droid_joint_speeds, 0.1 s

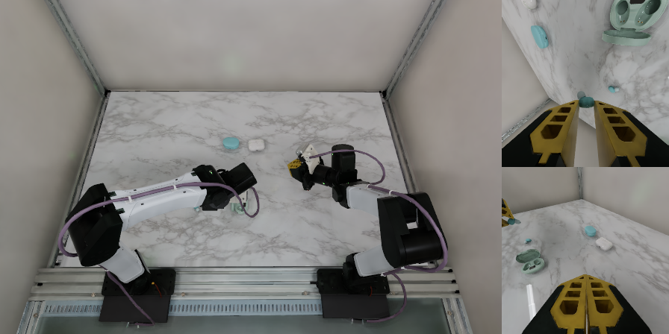R joints 10 85 30 21 -42 -24, 330 -137 110, 50 76 -42, 83 -56 -1, 0. L joints -55 91 65 -55 -34 35, 247 106 120, 52 20 -83, -85 3 -53, 19. Camera -164 1 956, 50 -1 -86, -1 -100 1

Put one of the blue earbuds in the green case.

[0.00, 0.00, 0.00, 0.00, 0.00, 0.00, 1.00, -0.07, 0.32, 0.36, -0.25, -0.02, 0.49, 0.83]
